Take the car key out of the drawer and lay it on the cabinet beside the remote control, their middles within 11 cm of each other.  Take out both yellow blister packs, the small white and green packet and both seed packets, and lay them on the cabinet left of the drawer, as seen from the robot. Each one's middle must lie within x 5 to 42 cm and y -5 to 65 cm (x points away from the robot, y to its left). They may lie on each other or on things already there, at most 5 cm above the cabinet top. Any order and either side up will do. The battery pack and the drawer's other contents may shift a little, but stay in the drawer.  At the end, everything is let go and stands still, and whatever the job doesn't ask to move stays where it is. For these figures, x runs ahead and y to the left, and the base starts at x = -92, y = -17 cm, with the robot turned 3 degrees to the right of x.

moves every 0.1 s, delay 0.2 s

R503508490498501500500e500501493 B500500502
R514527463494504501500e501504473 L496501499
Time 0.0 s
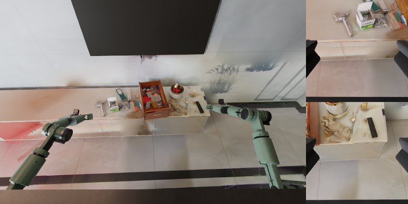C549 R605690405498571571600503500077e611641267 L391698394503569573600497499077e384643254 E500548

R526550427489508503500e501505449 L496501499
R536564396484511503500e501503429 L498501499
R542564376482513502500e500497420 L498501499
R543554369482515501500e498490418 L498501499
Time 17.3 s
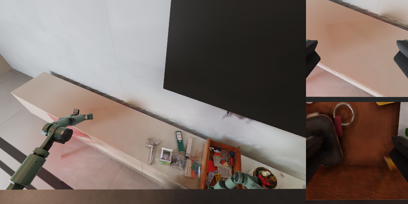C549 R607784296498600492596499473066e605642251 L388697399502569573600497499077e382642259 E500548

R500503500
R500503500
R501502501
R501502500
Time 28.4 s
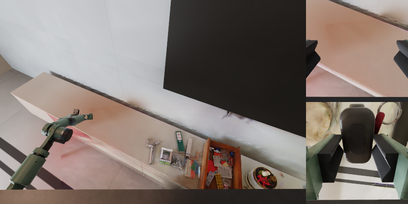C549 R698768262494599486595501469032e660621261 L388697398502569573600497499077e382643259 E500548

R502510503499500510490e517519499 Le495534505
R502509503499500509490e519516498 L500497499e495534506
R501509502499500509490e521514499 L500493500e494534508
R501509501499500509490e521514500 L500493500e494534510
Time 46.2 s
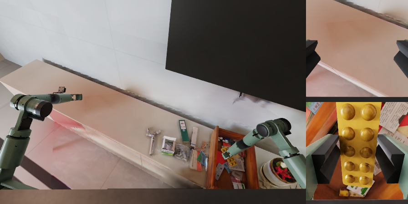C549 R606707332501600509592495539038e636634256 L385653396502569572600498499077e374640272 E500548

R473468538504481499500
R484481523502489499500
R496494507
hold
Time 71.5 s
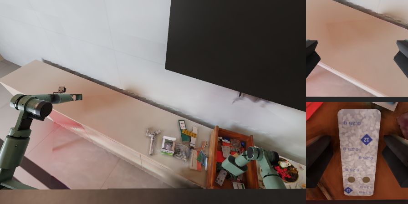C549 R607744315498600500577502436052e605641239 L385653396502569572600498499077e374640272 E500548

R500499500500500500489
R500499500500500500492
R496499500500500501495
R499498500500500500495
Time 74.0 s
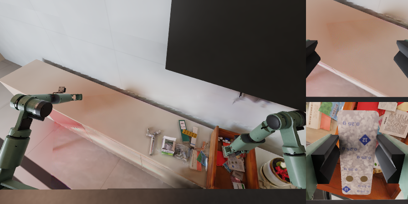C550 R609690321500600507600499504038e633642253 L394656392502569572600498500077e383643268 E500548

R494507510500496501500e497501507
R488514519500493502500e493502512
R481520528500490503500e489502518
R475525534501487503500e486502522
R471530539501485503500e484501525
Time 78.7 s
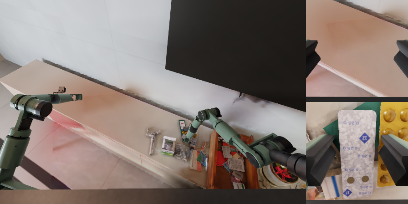C550 R570747374497599513545490589048e603635296 L394656392502569572600498500077e383643268 E500548

R503486497
R505472494
R513464484497497500460
R520460475494494500460
R525460472493493499462
R527463469493493499482
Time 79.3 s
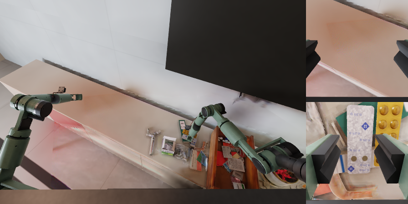C550 R572734369496599510542492591028e609637292 L394656392502569572600498500077e383643268 E500548

R528465467493493500500
R529467466493493500500
R530469466493493499500
R530470465493493499500
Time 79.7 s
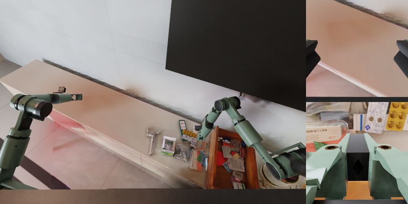C550 R583718356496600499532502595000e620638288 L394656392502569572600498500077e383643268 E500548

R530470465493493500500
R531470464493493500500
R519483479496496499500
R506497495
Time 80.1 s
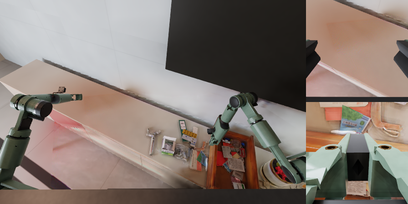C550 R595704341497599489521512597000e631637285 L394656392502569572600498500077e383643268 E500548

hold
hold
hold
hold
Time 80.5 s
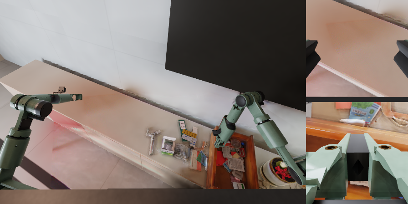C549 R590698341498599486520514597000e626633285 L385653396502569572600498499077e374640272 E500548

R504507495e504501493
R515524482500500501500e513504476
R529543464499500502500e523506454
R543556447e531503437
R553559435e535497427
R558553429e534490425
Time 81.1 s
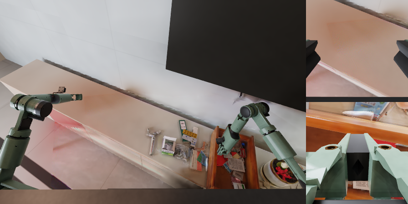C550 R607714328497599486518514597000e641637270 L394656392502569572600498500077e383643268 E500548

R556542431e530485432
R546530441500500498500e524483446
R530517462e514488467
R512506484e505495487
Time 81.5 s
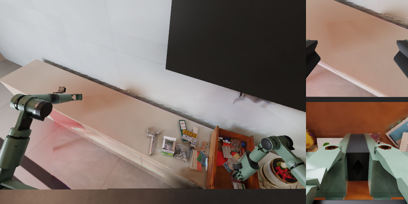C550 R629735301497599486519515597000e654634243 L394656392502569572600498500077e383643268 E500548

R502501497
hold
hold
hold
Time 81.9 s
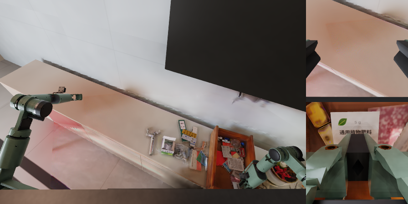C549 R625734297498599486519515597000e648628238 L385653396502569572600498499077e374640272 E500548

R500501500
R499503500
R499504500500499500500
R499504499
R499503499500499500500
R499503500
R500504500
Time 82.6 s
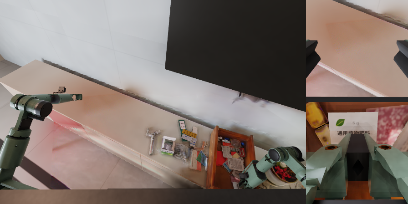C549 R625735297498599486518514597000e647628238 L385653396502569572600498499077e374640272 E500548

R500504500
R500504500
R500504500
R500505500
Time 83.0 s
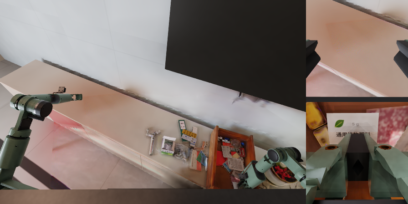C549 R625736297498599486518514597000e647628239 L385653396502569572600498499077e374640272 E500548

R500503500
R500502500
R500503500
R500504500
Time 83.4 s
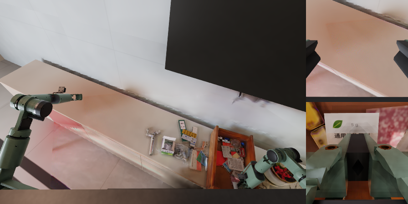C549 R625738297498599486518514597000e646628239 L385653396502569572600498499077e374640272 E500548

R500504500
R500503500
R499503500
R500503500
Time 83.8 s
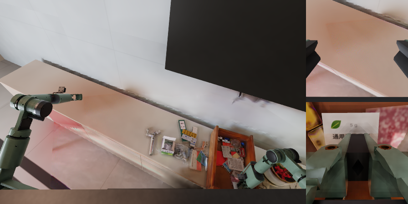C549 R625739297498599486518514597000e646629239 L385653396502569572600498499077e374640272 E500548

R500503500
R500503500
R500504500
R500500500
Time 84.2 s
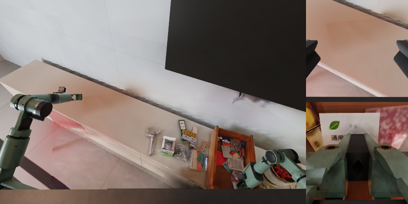C549 R625740297498599486518514597000e646629239 L385653396502569572600498499077e374640272 E500548

R500500500
hold
hold
R500501500
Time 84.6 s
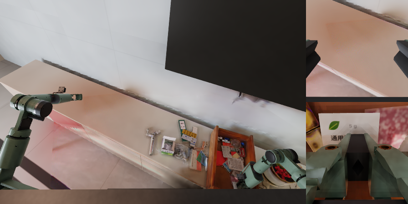C549 R625741297498599486518514597000e645629239 L385653396502569572600498499077e374640272 E500548

R500502500
R497502504
R493501509
R491501511
R491501510
R493501508
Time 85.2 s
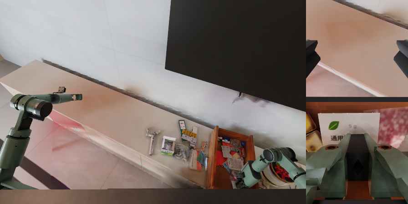C549 R623741299498599486517514597000e644630242 L385653396502569572600498499077e374640272 E500548

R494501508
R494501507
R494501507
R495500506
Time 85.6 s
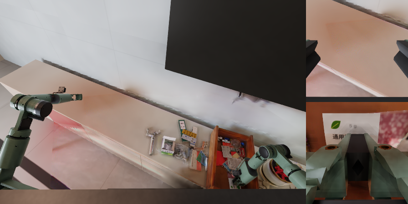C549 R621741303498599486517514597000e642632245 L385653396502569572600498499077e374640272 E500548

R495500506
R497501503
R499497501500500500514
R500493500500500500512
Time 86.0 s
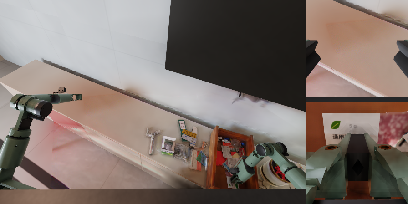C549 R619741305498599486517514597000e641633247 L385653396502569572600498499077e374640272 E500548

R500496499502500500527
R499501498503500499518
R500503497502500499512
R500503498503500500519
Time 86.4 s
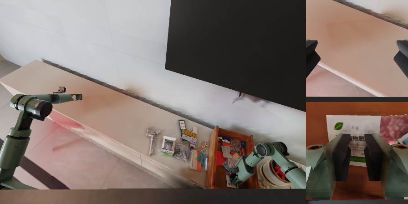C549 R618740306498599488517512598020e641632246 L385653396502569572600498499077e374640272 E500548

R500503497503500500517
R500502496502500499512
R499502497503500499519
R499503497503500500517
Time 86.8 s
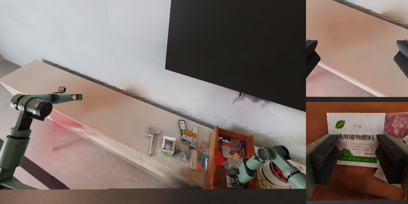C549 R618741305499600492517508598041e641632242 L385653396502569572600498499077e374640272 E500548

R500502497502500500513
R500502498503500499519
R499503497504500499517
R499503496502500500513
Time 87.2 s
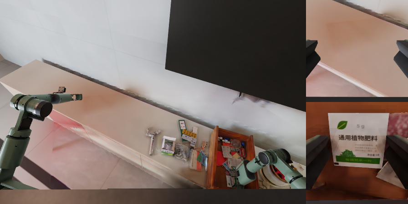C549 R618742304500600496518504598059e641631238 L385653396502569572600498499077e374640272 E500548

R500501498
hold
hold
hold
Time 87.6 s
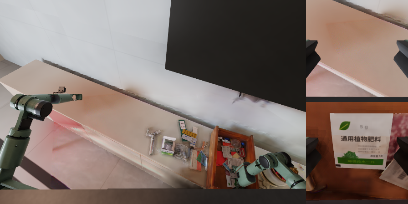C549 R618742303500600499517501598073e641631236 L385653396502569572600498499077e374640272 E500548

R499501501
R497500501501500500500
R496500501
R496500502
R497500502501500499500
R497500502
R496500501
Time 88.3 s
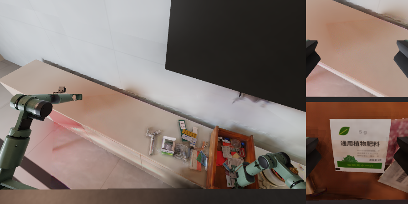C549 R617742303500600500518500598073e641631235 L385653396502569572600498499077e374640272 E500548

R497500501
R499502501
R500504500
R499504500
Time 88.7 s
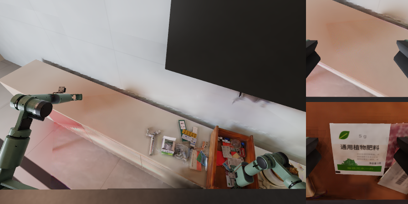C549 R615742304501600500518500598073e640632235 L385653396502569572600498499077e374640272 E500548

R500504500
R500504500
R500502500
R499502500
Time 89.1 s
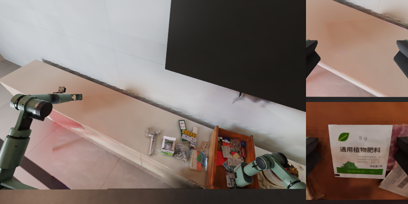C549 R615744304501600500518500598073e639632235 L385653396502569572600498499077e374640272 E500548

R500504500
R500504500
R500503500
R500504500
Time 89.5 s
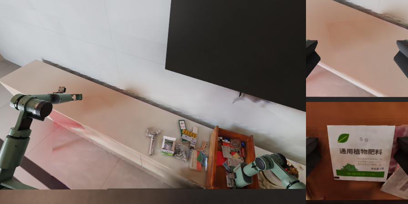C549 R615745304501600500518500598073e639632236 L385653396502569572600498499077e374640272 E500548

R500500500
R500500500
hold
hold
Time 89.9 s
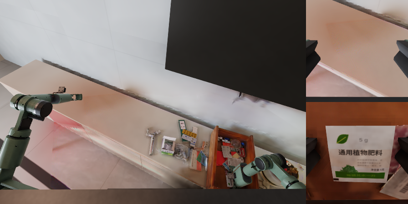C549 R615746304501600500518500598075e638632236 L385653396502569572600498499077e374640272 E500548

R500501500
R500502500
hold
hold
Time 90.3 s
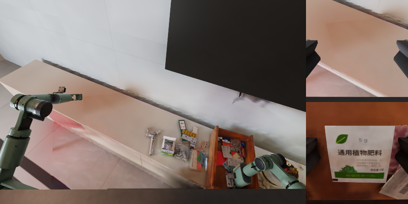C549 R615746304501600500518499598075e638632236 L385653396502569572600498499077e374640272 E500548

hold
hold
R500501500502500500500
R500501500505500499500
R500501499503500499500
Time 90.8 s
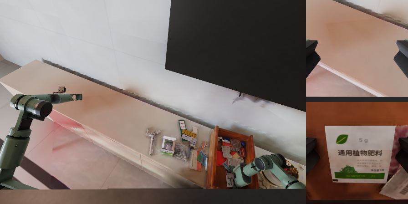C549 R615746304501600500518500598076e638632236 L385653396502569572600498499077e374640272 E500548

hold
hold
hold
R500498497499500500493
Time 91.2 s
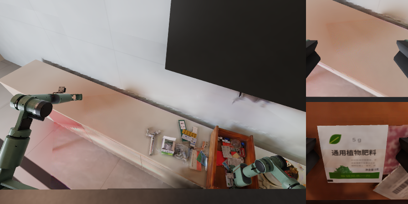C549 R615746305501600505517495598076e638632234 L385653396502569572600498499077e374640272 E500548

R499495494497500501493
R499495496498500501486
R500497500500500500491
R500499501501500500489
R500500500500500500494
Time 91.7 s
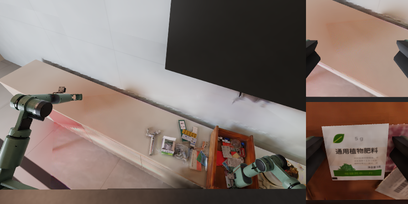C549 R615745304501600502518498598064e639632234 L385653396502569572600498499077e374640272 E500548

R500500499500500500495
hold
hold
hold
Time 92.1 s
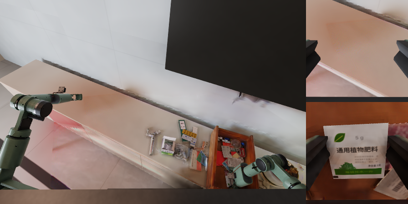C549 R615744304501600503517497598059e639632234 L385653396502569572600498499077e374640272 E500548

R500500500500500500507
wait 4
R499486502
R498471504
R492460512502503501500
R488454520504507501500
R483456526505507502500
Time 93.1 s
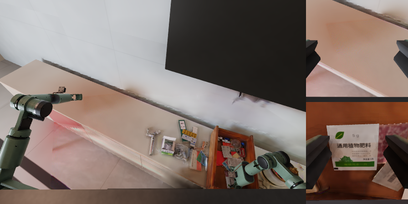C549 R613736305501600502518498598056e640631234 L385653396502569572600498499077e374640272 E500548

R480459530504507502500
R478461534504508502500
R476463536505507502500
R476465538505507502500
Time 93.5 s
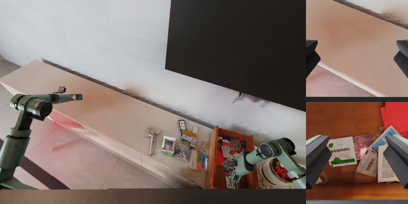C549 R607718315499600507530494595056e639632239 L385653396502569572600498499077e374640272 E500548

R475466539504507503500
R474467540504507503500
R473468540505508502500
R484482524503504501500
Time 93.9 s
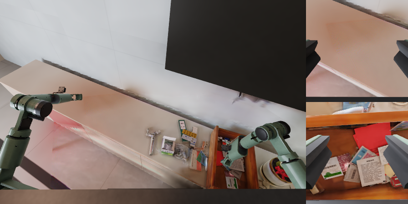C549 R597704330497599512540490591056e632637251 L385653396502569572600498499077e374640272 E500548

R495495508
hold
hold
hold
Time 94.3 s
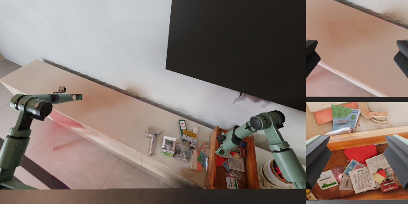C550 R600701336496599516545488589056e635642256 L394656392502569572600498500077e383643268 E500548

R501500499501500500519
R501500497500500500519
R502500497500500500515
R502500498
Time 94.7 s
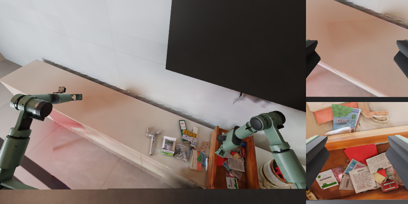C550 R600701335496599516545487589065e636642256 L394656392502569572600498500077e383643268 E500548

R502501497
R502500497
R502500497
R502500497
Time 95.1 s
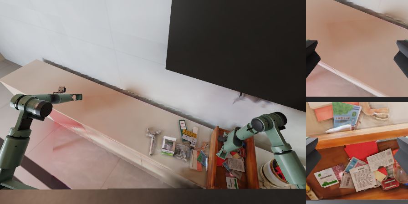C550 R601701334496599516545487589074e636641255 L394656392502569572600498500077e383643268 E500548

R501500498
hold
hold
hold
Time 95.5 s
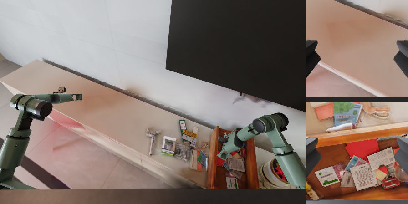C550 R602701333496599516545487588074e637641254 L394656392502569572600498500077e383643268 E500548

R503507498499499500500e502500497
R508524490498495499500e507498488
R516544478497491498500e514495477
R525560464495489497500e519492468
R533567453494488497500e521490465
R537566446494487497500e521488465
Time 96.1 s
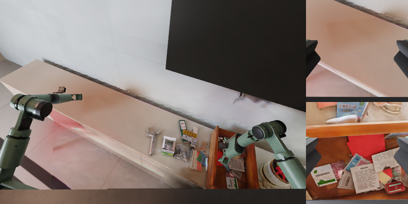C550 R606714327497599513536489593074e641640247 L394656392502569572600498500077e383643268 E500548

R539559445494489496500e519487468
R534545452495492497500e515489475
R522527469497495498500e510492484
R509510487e504497493
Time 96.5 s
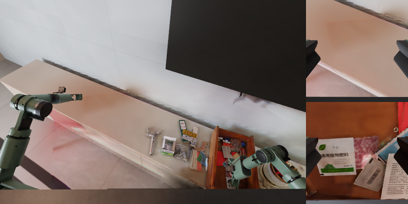C550 R620737309499600505519495598074e648635234 L394656392502569572600498500077e383643268 E500548

R502502497
R500500500
hold
hold
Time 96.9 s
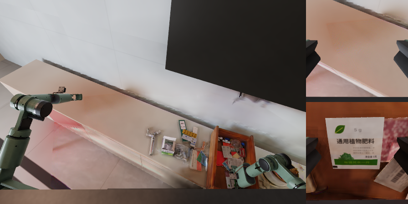C550 R625744300501600502515498599074e651634230 L394656392502569572600498500077e383643268 E500548

R499501499
R498503499
R498503498500499500500
R499503498
R499503498
R498503498500499500500
R499503499
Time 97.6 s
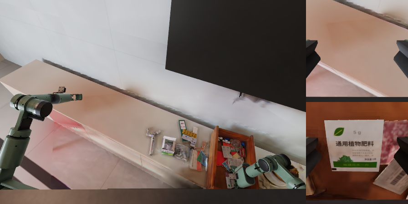C550 R625745300501600503514497599074e650634230 L394656392502569572600498500077e383643268 E500548

R500504499
R500504500
R500504500
R500504500
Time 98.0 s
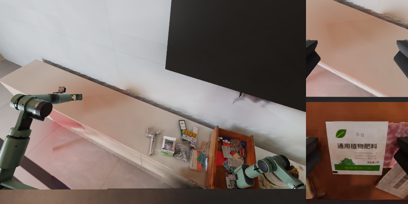C550 R624746299501600503513497599074e650634230 L394656392502569572600498500077e383643268 E500548

R500504500
R500503500
R500502501
R500503501
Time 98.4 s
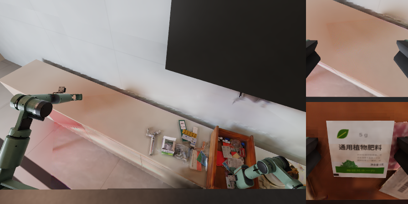C550 R625748299501600502513498599074e650634230 L394656392502569572600498500077e383643268 E500548

R500504500
R500504499
R500500500
R500500500
